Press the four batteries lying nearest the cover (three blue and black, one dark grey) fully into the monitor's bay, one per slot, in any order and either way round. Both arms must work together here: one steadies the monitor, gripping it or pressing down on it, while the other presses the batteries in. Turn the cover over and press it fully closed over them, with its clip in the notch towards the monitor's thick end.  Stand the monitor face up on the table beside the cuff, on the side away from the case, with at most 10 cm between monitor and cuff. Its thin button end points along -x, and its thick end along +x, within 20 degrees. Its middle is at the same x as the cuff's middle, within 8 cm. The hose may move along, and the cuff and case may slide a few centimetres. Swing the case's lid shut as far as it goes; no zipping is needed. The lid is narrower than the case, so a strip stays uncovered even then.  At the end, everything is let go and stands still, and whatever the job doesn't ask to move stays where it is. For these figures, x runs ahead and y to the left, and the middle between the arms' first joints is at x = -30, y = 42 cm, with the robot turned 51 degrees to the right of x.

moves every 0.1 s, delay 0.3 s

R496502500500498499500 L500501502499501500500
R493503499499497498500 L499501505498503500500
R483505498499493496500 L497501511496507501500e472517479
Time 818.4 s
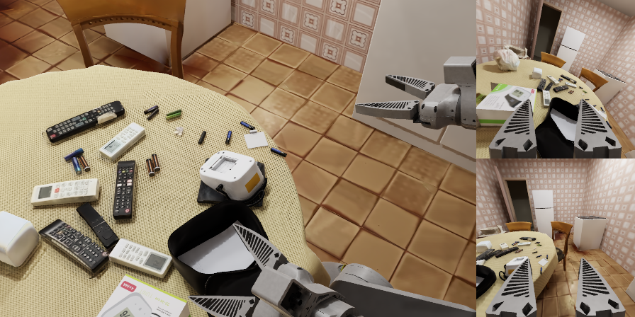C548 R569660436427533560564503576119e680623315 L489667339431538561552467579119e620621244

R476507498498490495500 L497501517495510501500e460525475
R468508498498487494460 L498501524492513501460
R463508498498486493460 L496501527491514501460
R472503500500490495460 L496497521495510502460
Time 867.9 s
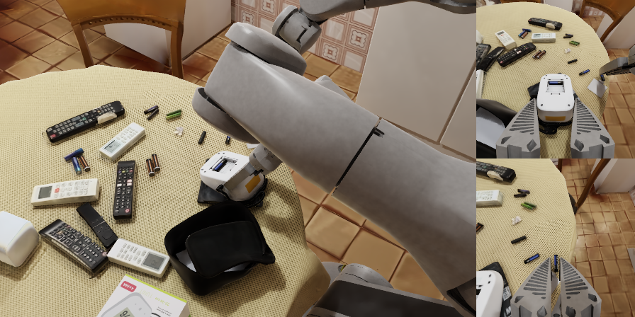C548 R504712469472594520562502579020e604609440 L500704416459586528558501582093e507567343

R503508499
R503507499
R504506499
R503505499
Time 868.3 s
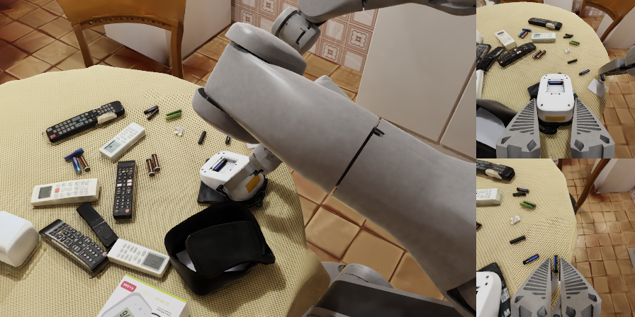C548 R504714469472594520562502579020e603610439 L500704416459586528558501582093e507567343

R503504500
R503503500
R503503500
R502503500
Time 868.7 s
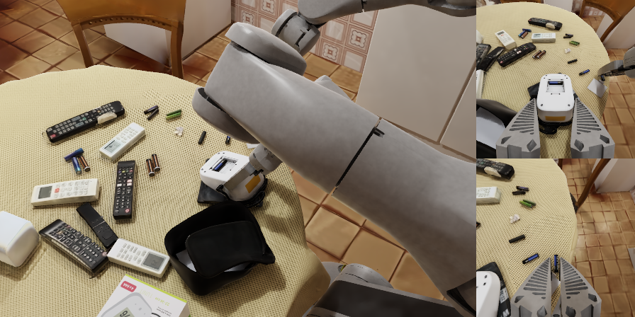C548 R504715469472594520562501579020e603610439 L500704416459586528558501582093e507567343

R502502501
hold
hold
hold
R500500500500499500487
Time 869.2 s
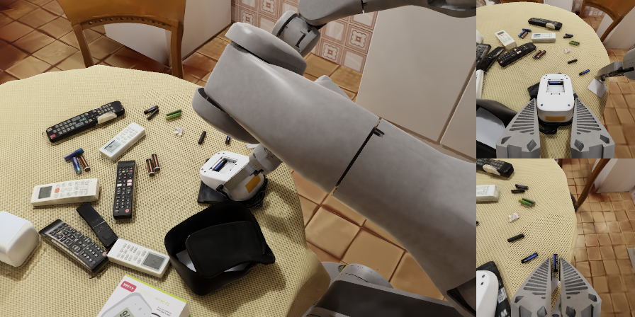C548 R504715469473594520561501579020e603611439 L500704416459586528558501582093e507567343

R500500500500499500487
hold
hold
hold
hold
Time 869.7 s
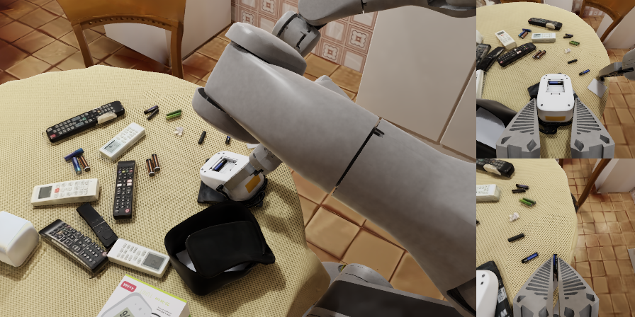C548 R504716469472594520561501579009e604610439 L500704416459586528558501582093e507567343

R500495500
R500490500
R497484495500496500500
R494480491500491500500
R490483487500485501500
R490488484500481501500
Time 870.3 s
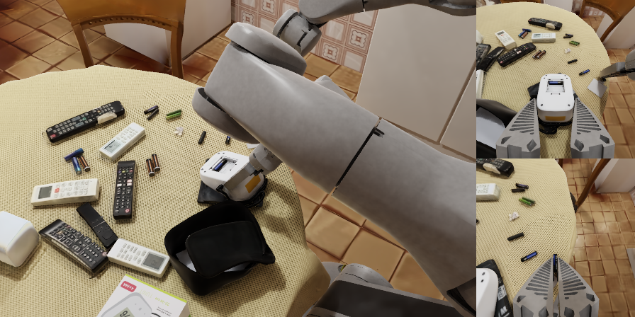C548 R505714468473594520560500580009e604610440 L500704416459586528558501582093e507567343

R491491481499480500500
R489491480499480500500
R488491480500480501500
R489491480500480501500
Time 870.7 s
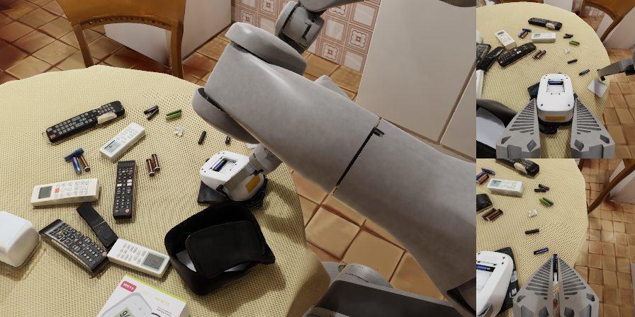C548 R503710463470594513541501591009e603606441 L500704416459586528558501582093e507567343

R489491478499480501500
R488490478499479501500e491495497
R488490478499479500500e490495496
R489493476499480500500
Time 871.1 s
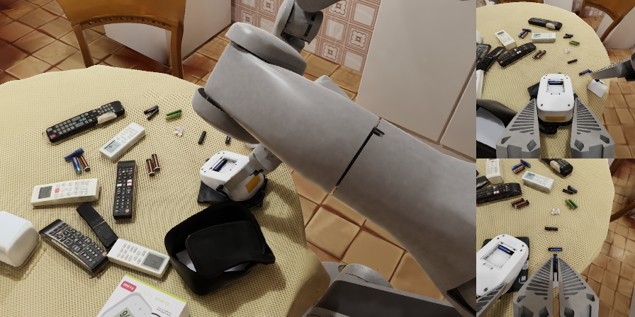C548 R500708455467594503513502599009e601602441 L500704416459586528558501582093e507567343

R488492479500480501500
R485489479499479502500
R485489479499479501500
R485489479500480501500
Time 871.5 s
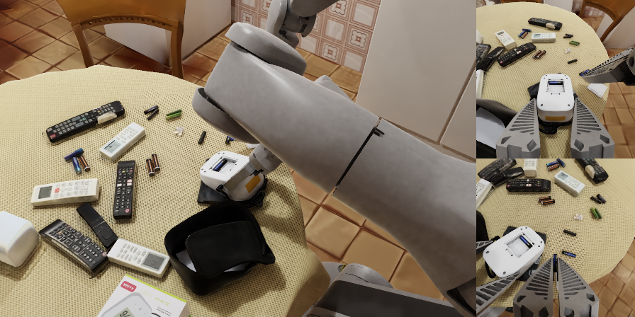C548 R497706447469595492484503599009e597600440 L500704416459586528558501582093e507567343

R485489478500479502500
R486490478499479502500
R487491479499480501500
R488492481499482501500
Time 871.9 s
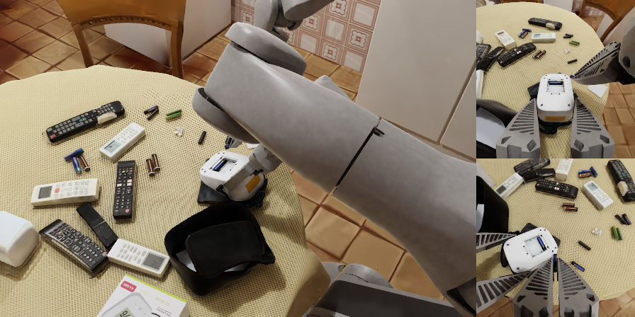C548 R494704439473595483456504590009e593597438 L500704416459586528558501582093e507567343

R490493485500487501500
R492495487500489501500
R494496488500489501500e492508492
R495498489499491501500e492508492
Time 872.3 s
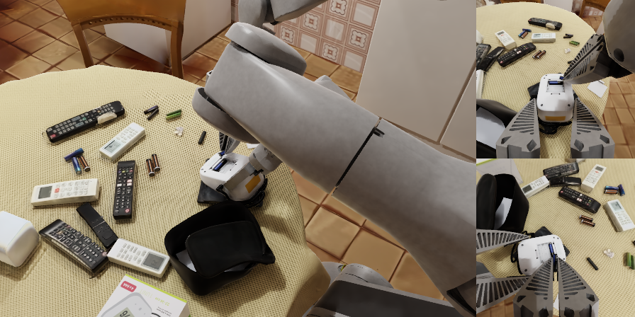C548 R490702432478594475435505576009e587597434 L500704416459586528558501582093e507567343

R498501488498493500500
R497499490499494500500
R497499493500495500500
R498500494500495500500
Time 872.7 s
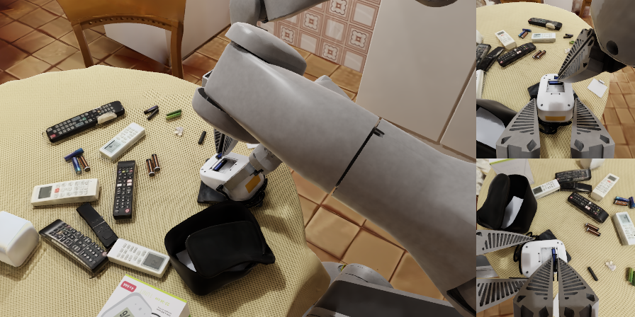C548 R489700429481594472426504567009e585599432 L500704416459586528558501582093e507567343

R497500492500494500500
R497499491500494500500
R498500493500496500500
R500500496
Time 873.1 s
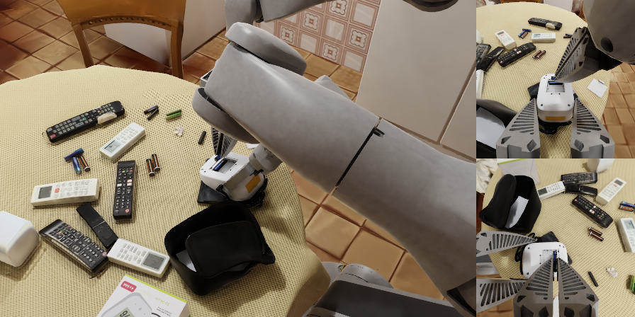C548 R488700427483594471421505562009e582599429 L500704416459586528558501582093e507567343

R500501497
R500500498
hold
R500500498
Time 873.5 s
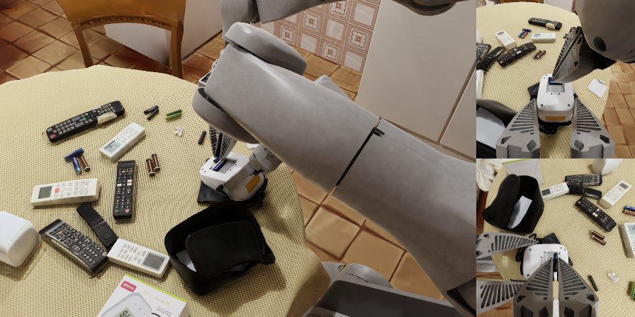C548 R487700425484594470419505559009e581600428 L500704416459586528558501582093e507567343

R500500498
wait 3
R502505498499500499500
R504509497499500498500
R503510498
R502508498
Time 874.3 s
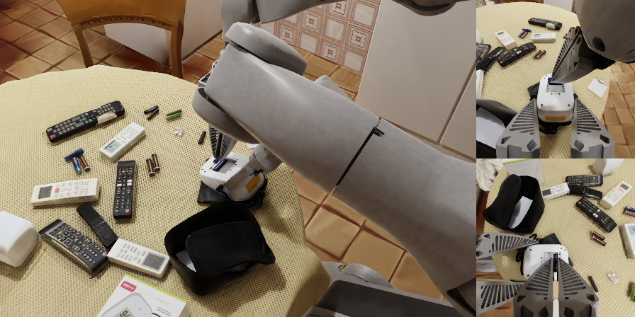C548 R487700425484594470419505558009e581600428 L500704416459586528558501582093e507567343

R501504500500501499507
R500502501500501500507
R500501501500500500506
hold
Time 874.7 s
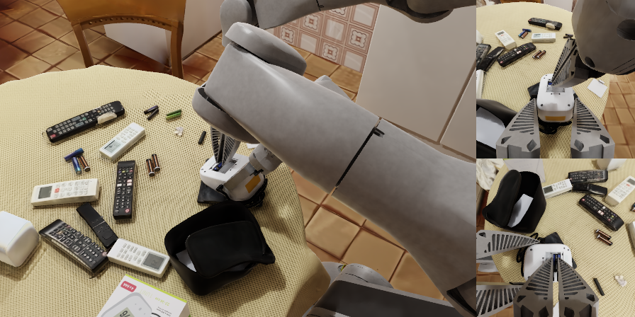C548 R488703424486594469419507558009e580602426 L500704416459586528558501582093e507567343

hold
hold
hold
hold
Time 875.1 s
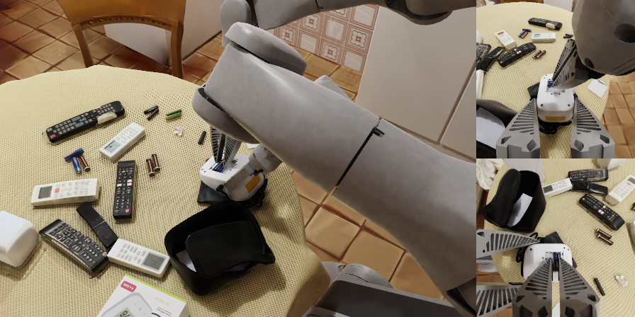C548 R488703424486594469419507558015e580603426 L500704416459586528558501582093e507567343

R499495503
R499490505
R500488507
R500488510
R500492508
R499496505
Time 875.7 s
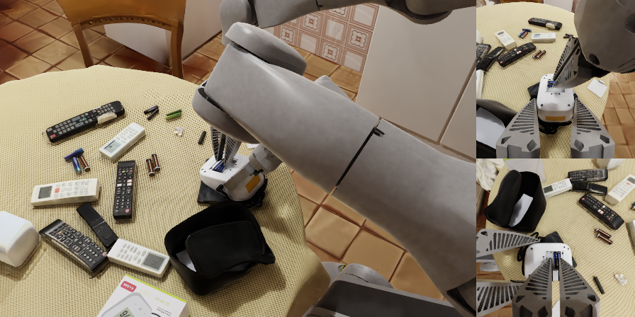C548 R489702425486594469419508558015e580603426 L500704416459586529558501582093e507567343

R499497503
R499497502
R499497502
R500498501
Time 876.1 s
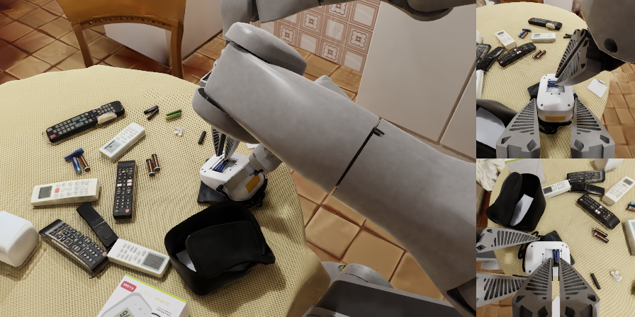C548 R489700426486594469419507558015e580602426 L500704416459586529558501582093e507567343

hold
hold
hold
hold
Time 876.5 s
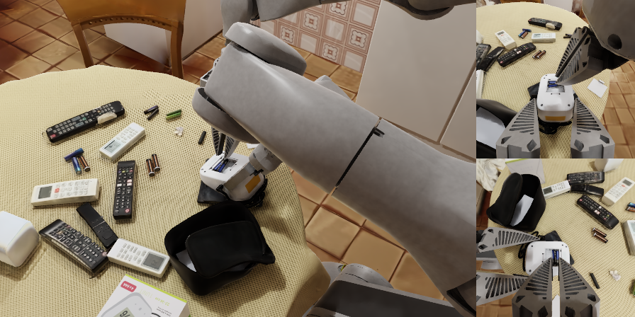C548 R489700427486594469419507558015e580601427 L500704416459586529558501582093e507567343

R501501503496501502493
R503501506493501504493
R506507504492501505500
R507510503493501504500
R505510498495501502500
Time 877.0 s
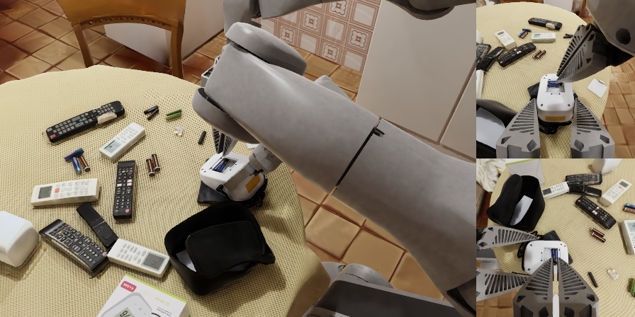C548 R489699428484593467419507558007e581602427 L500704416459586529558501582093e507567343

R502509493
R498505490
R496503489
R496502490
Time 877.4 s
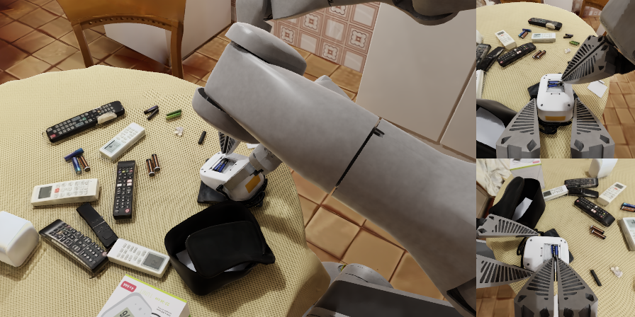C548 R491702430480590461419507559004e585606429 L500704416459586529558501582093e507567343

R498504491
R499505492
R499504493
R501504494499500500496
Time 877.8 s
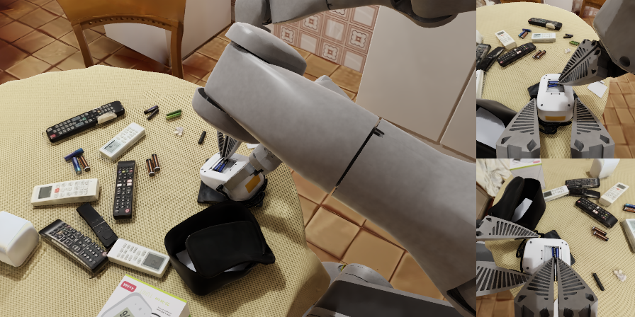C548 R490703428480590461419507559004e584607429 L500704416459586529558501582093e507567343

R501506494e502498502
R501505495
R499502497
R499502497
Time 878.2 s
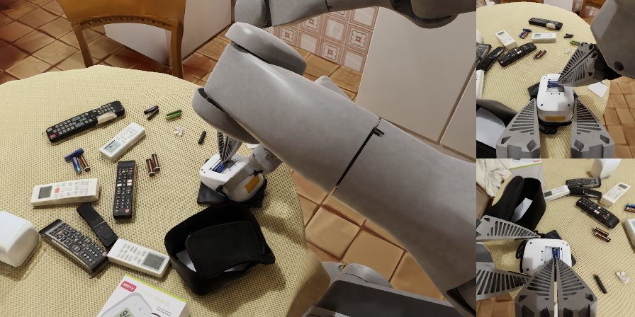C548 R490705427480589460419508559001e585607429 L499704416459587528558501582093e507567343

R499502497
R499502497
R499501498 L501499502
R499501498 L501499502
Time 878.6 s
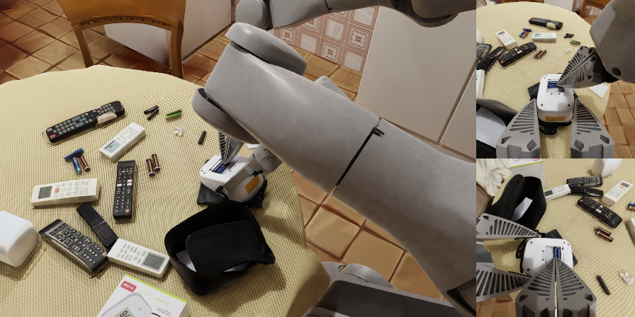C548 R491705426480589460419508559000e585606429 L499704416458587528558501582093e507567343

R499501498 L501499502
R499502498 L501499502
R499502497
R499502497
R499502497
R498498499
R498495501
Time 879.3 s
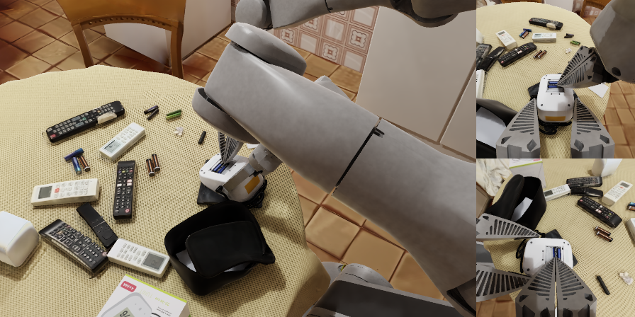C548 R491705426480590460419508559000e585606429 L499704416458587528557501582093e507567343

R498492511503498501500
R497491519506496502500
R500496529509494503520
R502502533511493503520
R502503527508495503515
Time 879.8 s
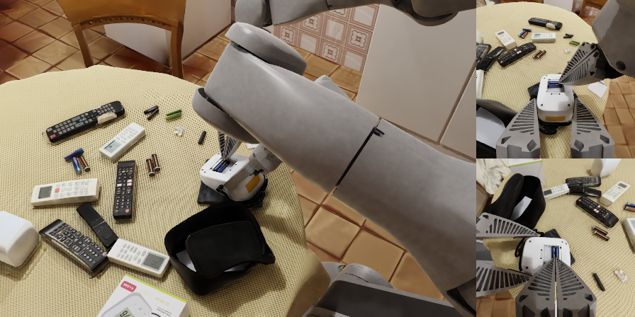C548 R490704430480591463418505558000e585605429 L500704416459587528558501582093e507567343

R502503526508495503500
R504506532510494502500
R503504528509494502500
R502504522508495502500e506496506
